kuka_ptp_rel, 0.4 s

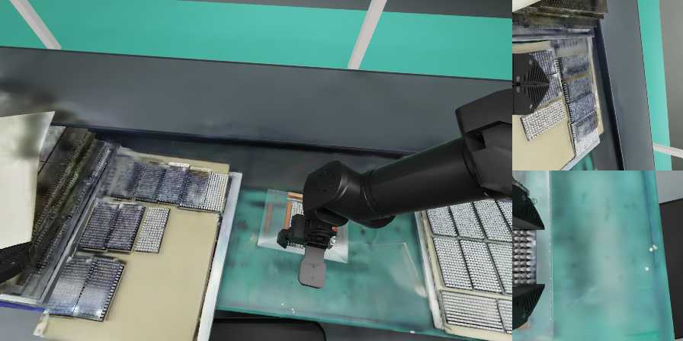R joints 49 -164 -22 -121 -15 -5 31, 331 -121 24, 0 -1 -100, 19 98 -1, 68. L joints 36 25 81 -146 25 65 -75, 265 453 232, 76 -31 -57, -37 -93 1, 0. Camera 163 -4 740, 50 1 -87, 1 -100 0

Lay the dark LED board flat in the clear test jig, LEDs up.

R: PTP_REL {A1 2.31, A2 2.91, A3 -1.92, A4 0.37, A5 2.29, A6 1.21, A7 2.72}
R: GRIP(47.1)
